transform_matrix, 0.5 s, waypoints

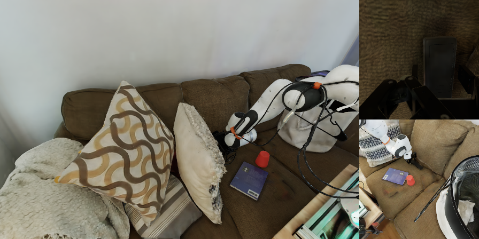R 639 -14 17, 17 -1 -99, 98 -10 17, 57. Camera 85 724 881, 68 -45 -58, -52 -85 6
matrix: 0.096 0.981 0.167 0.639 0.995 -0.096 -0.011 -0.014 0.005 0.167 -0.986 0.017; gripper: 0.057

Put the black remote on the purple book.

matrix: 0.084 0.981 0.174 0.644 0.996 -0.082 -0.015 -0.015 0.000 0.174 -0.985 0.007; gripper: 0.013
